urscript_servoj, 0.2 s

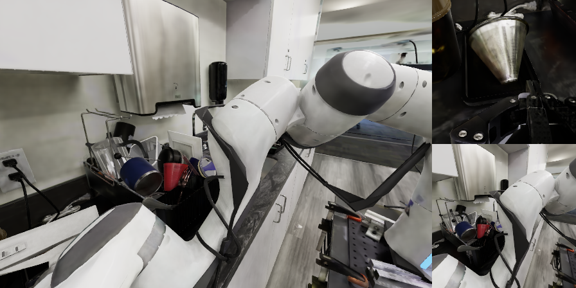R joints 23 74 45 -67 -120 108 -64, 671 526 68, 86 -19 -47, -22 -97 -2, 0. Camera 247 570 441, 54 -77 -34, -82 -58 0
servoj([0.4034, 1.2985, 0.7860, -1.1623, -2.0880, 1.8935, -1.1127])
rq_move(255)

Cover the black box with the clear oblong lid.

servoj([0.4832, 1.4477, 0.7638, -0.9180, -2.1159, 1.9647, -1.1927])
rq_move(254)
